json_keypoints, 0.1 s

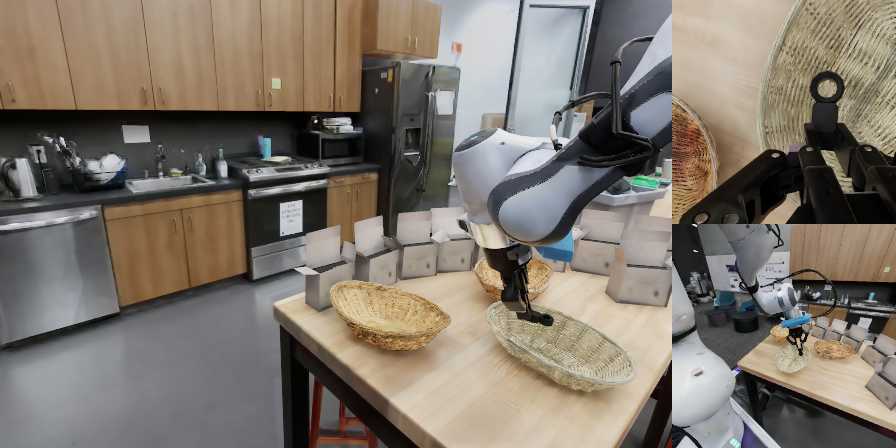R 438 -77 67, -13 -40 -91, -53 80 -28, 19. Camera 77 516 423, 84 -45 -31, -47 -88 1
{"arm": {"points": [453.0, -29.1, 176.0, 448.0, -92.8, 72.6, 427.3, -62.1, 61.8]}}

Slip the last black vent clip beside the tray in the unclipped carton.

{"arm": {"points": [470.0, -9.1, 219.5, 471.6, -58.1, 109.6, 461.7, -41.7, 103.9]}}
